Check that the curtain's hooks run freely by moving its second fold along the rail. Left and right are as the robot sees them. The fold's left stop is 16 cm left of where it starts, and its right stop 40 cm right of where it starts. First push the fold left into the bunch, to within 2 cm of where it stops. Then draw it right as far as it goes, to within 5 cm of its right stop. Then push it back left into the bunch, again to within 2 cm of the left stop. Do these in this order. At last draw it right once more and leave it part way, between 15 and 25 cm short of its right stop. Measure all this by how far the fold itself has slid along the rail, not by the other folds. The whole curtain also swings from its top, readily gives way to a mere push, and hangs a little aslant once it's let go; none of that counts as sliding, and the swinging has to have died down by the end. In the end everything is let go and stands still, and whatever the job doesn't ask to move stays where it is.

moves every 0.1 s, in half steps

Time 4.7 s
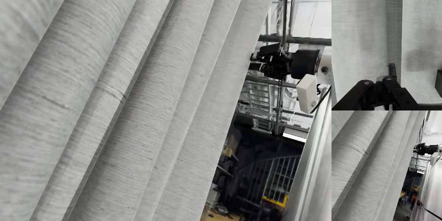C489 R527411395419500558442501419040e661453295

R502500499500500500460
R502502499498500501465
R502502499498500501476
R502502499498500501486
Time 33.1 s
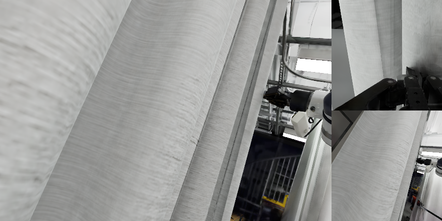C489 R557408445422494562438499422006e669460326

R431588423483488492494
R431584423483488492494
R432582425484488494494
R432578425484488494494
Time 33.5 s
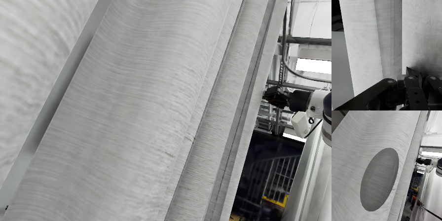C489 R555410442422495563437498422006e668459323

R432576425484486494494
R432574425486486493494
R434570428487486494494
R436568432487486494494
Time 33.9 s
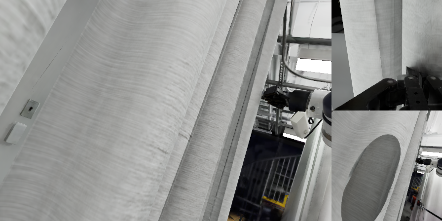C489 R554411441423495563437497422006e668458321

R440566434487486494494
R441564436487486494494
R442562437487486494494
R442562437487486494494
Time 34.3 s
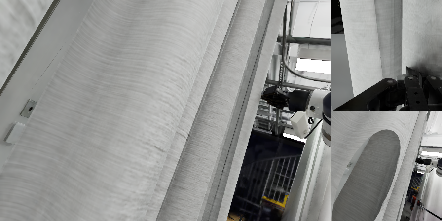C489 R553412439422496563437497422006e668458320

R444562441487486494494
R450558449489488495494
R461552463491490494494
R476542478494492494494
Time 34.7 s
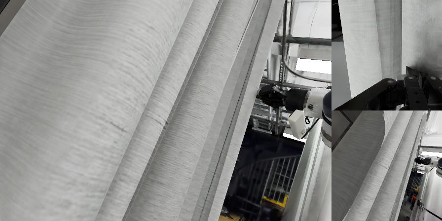C489 R547416433420499560440494420006e668458318

R492530491496494498494
R505518504
R510510512
R511508517
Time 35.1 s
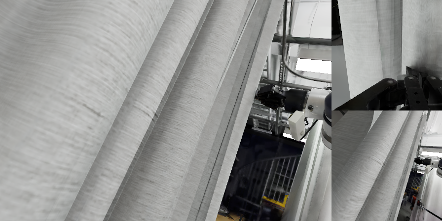C489 R546418430418500558442493419006e669459318

R508508516
R504510517
R500510514
R497512514
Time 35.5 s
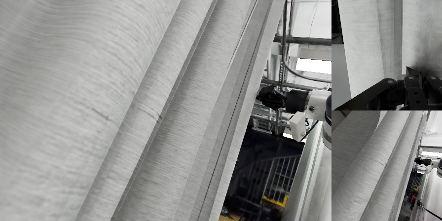C489 R547418431418499557443493418006e670460319

R499512513
R499512510501502494494
R499512510499504496494
R501512509499504496494
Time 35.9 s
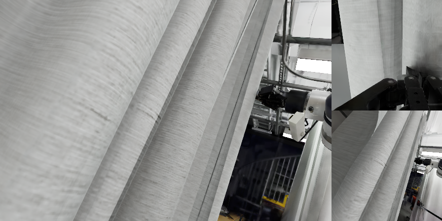C489 R546417431418499557443493418006e670460320

R501512509499504496494
R501512509499504496494
R501512509499504496494
R501512509
R503512508
R504512507
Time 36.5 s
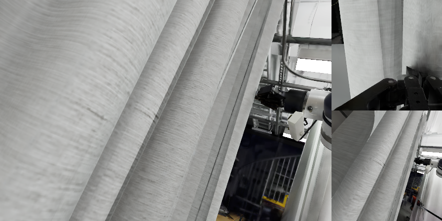C489 R546417432418499557443494418006e669459320

R506512506
R506512506
R506512506
R506512506
R505512504
R507512503498502497540
R507512500498502497540
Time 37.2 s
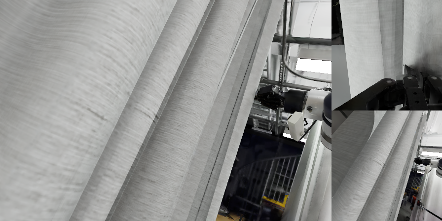C489 R546419433419501558442494419013e669459319

R508510490499502498540
R504494469501500502540
R519486442502496503540
R536480424502496506540
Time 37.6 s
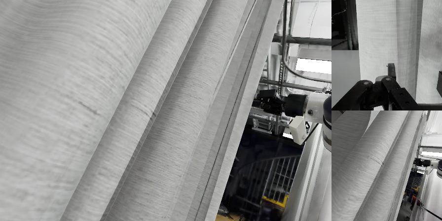C489 R549422434420504560440496420046e669458317

R534478428502494506540
R542478422501492509532
R541478423501492509523
R538478423502490511514
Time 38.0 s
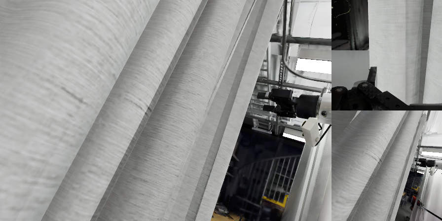C489 R556421429421505561438496421086e673461310

R529478428504490509505
R522480431503490508500
R518480436503492508500
R514480438503492508500
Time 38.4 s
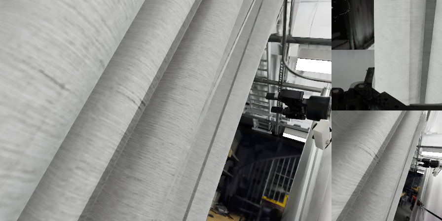C489 R560421426421504561439495421088e676465306

R514478441503492508500
R512478442503492508500
R512478445503492508500
R512478445503492508500
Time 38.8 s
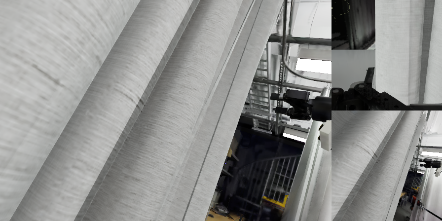C489 R563421423421505561439495421088e678467304

R509478448503494508500
R504478452504494509500
R499478455504494509500
R496480457503494508500
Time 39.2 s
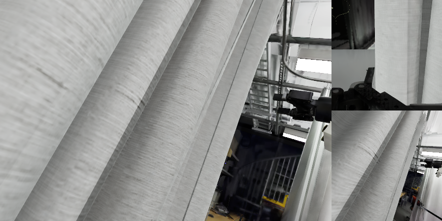C489 R564422422421505561439495421088e679468303

R494478458503494508500
R495476460504494507500
R498480463504494507500
R501486476503496505500
